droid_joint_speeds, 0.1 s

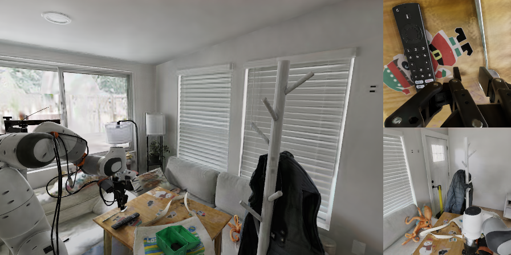R joints 7 -16 24 -142 5 129 28, 383 233 57, 2 -2 -100, 1 100 -2, 30. Camera -54 -728 668, 71 69 -15, 70 -71 3

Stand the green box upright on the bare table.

[-0.15, -0.12, -0.13, -0.05, 0.01, -0.07, 0.17, 0.66]
